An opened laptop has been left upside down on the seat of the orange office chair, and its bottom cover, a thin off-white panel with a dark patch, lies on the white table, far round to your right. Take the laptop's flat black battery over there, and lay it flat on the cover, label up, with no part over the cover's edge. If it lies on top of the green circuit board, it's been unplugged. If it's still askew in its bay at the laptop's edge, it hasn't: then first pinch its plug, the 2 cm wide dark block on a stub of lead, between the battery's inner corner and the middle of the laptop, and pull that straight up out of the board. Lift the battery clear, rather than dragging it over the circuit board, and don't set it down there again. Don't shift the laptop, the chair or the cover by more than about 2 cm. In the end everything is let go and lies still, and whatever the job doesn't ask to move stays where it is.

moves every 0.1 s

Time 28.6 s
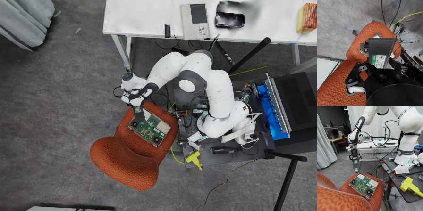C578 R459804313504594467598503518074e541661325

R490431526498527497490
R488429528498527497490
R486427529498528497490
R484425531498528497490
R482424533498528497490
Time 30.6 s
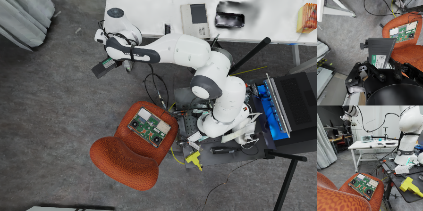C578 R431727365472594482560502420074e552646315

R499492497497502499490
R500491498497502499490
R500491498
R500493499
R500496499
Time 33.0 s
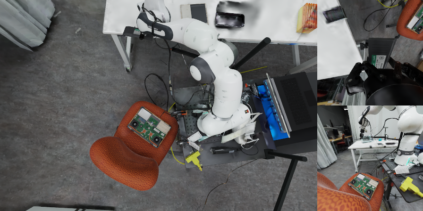C578 R472751427472596500475493403074e558656332

R579537578503537497490e514521524
R601543583503541497490e519525527
R616546582504546497490e522528528
R588534562504535497490e516522521
R604538561505537497490e521524522
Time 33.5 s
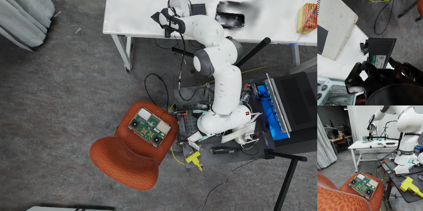C578 R518768460482597517424497436074e567665342

R613538557506539497490e523526522
R627539555507542496490e526527522
R593529538505529497490e520521516
R587527531506527497490e519521515
R575522525506524498490e516518512
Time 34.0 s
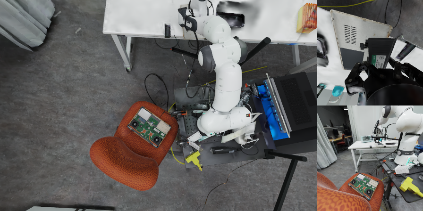C578 R557779474494596526404502472074e574672348

R567518521506522498490e514516510
R551515516505516498490e512513508
R529510511504509498490e508510505
R511506507503504498490
R501503505
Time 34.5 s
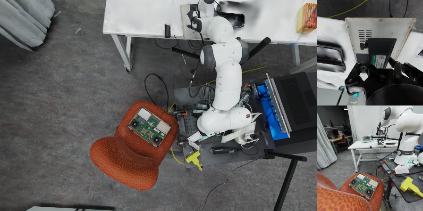C578 R575783479502595530400504493074e578675350

R499502504
R499503504
R501504503
R501504502
R500504501
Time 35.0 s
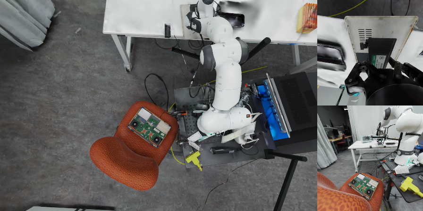C578 R575784479503595532400506494074e578676351

R499502501
hold
hold
hold
hold
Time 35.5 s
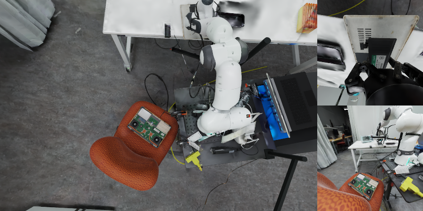C578 R575784480503595532400506493074e578676351

hold
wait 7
R500503499
R501506499
R501507499
R501510500
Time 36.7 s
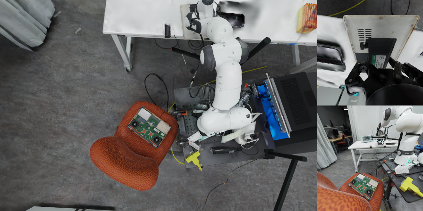C578 R575785480503595532400505493074e578677351

R501511501
R501510502
R500511503
R500511504
R500510504
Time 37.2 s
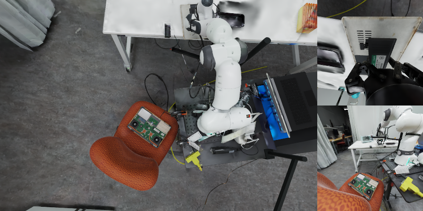C578 R575788479503595531400505493074e578678352

R500510505501501501490
R500511505
R500509505
R500510505
R500511505
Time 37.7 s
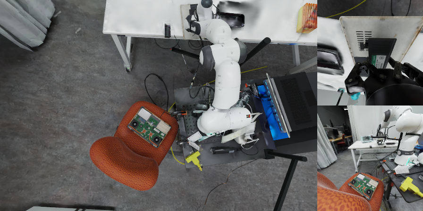C578 R575791479503595531400505493074e578680352

R500510505
R499511505
R499511505
R499510505
R499510505
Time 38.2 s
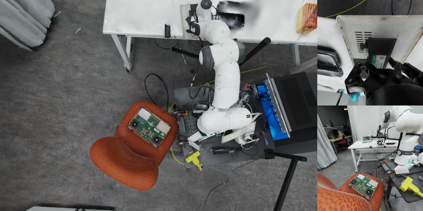C578 R576794479503595531400505493074e578682353

R499511504
R499510504
R499510504
R499510504
R500510504
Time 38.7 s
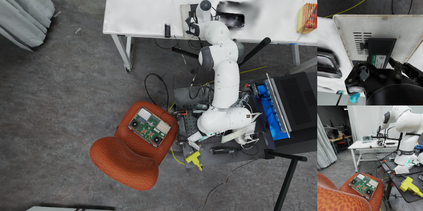C578 R575796479503595531400505493074e578684354

R500511504
R500513504
R500515504
R500500500500500500490
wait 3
R500501500500500500515
R500502500500500500515
R500501500500500500514
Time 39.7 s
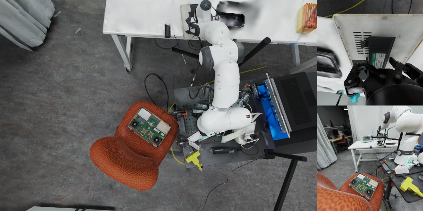C578 R575796480503595531400505493080e578684354

R500502499500500500509
R501499497
R501495495
R501482494
R501469493
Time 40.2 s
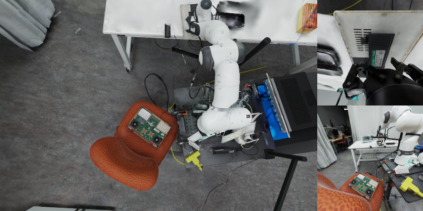C578 R575794481503595532400505493088e578684354

R501456488
R502448480497500500500
R503453475495500499500
R503460472495500499500
R503478473495500499500
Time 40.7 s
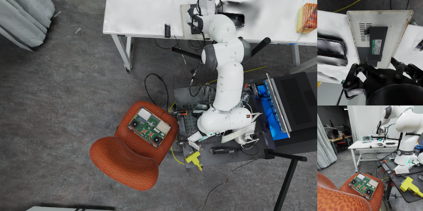C578 R575774482502594535400504494088e579673349

R503493475495499499500
R502504478495499498500
R502508481495499498500
R501507483496499498500
R501505485496499499500
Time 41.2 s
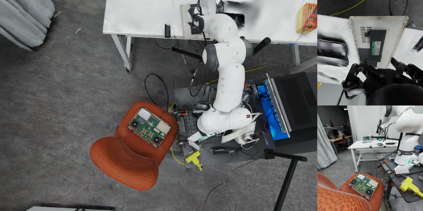C578 R575773479502595533400504494088e579669348

R502503488497499499500
R502500491
R502498495
R501498498
hold
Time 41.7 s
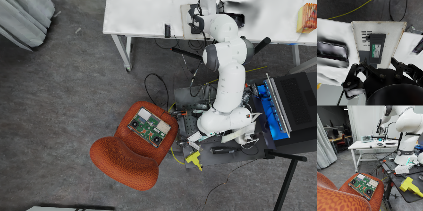C578 R576773476503595530400505493088e579668347

hold
R499502502
R499502502
R499501502
R500501502
R500501502
R500501502
R500501502
R500501502
R500501502
R500501502
R500501502
R500501502
R499501502
R499501502
R499501502
R500501502
R500500502
R500500503
R500499503
R500499502
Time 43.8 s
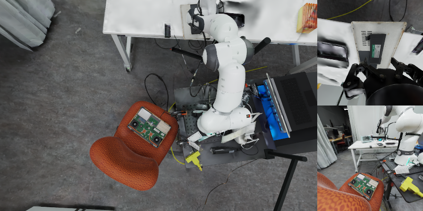C578 R576773476503595530400505493088e579668347

R500500502
hold
hold
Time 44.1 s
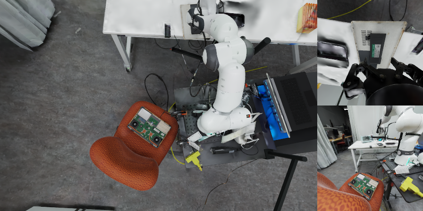C578 R576773476503595530400505493088e579668347

done
